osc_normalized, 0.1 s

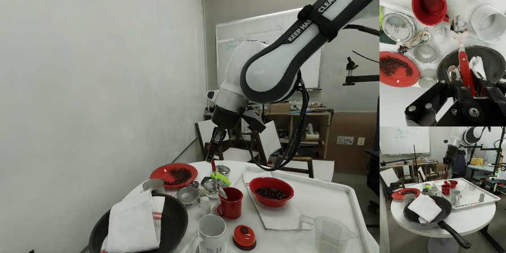R 702 31 265, 35 12 -93, -33 94 0, 17. Camera 456 480 497, 56 -79 -24, -83 -56 -7

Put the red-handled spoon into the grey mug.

[-0.003, 0.053, 0.002, 0.000, 0.000, 0.000, 0.99]
